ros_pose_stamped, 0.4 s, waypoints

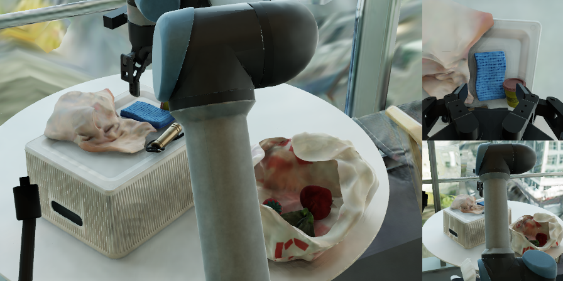R 728 161 240, 2 2 -100, 65 -76 0, 76. Camera -566 323 939, 82 -19 -55, -23 -97 0
pose: {position: {x: 0.7275, y: 0.1610, z: 0.2403}, orientation: {x: -0.939, y: -0.345, z: -0.014, w: 0.005}}
gripper: {position: 0.0759}

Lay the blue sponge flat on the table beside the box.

pose: {position: {x: 0.7425, y: 0.1776, z: 0.1719}, orientation: {x: -0.931, y: -0.365, z: -0.002, w: -0.001}}
gripper: {position: 0.0769}
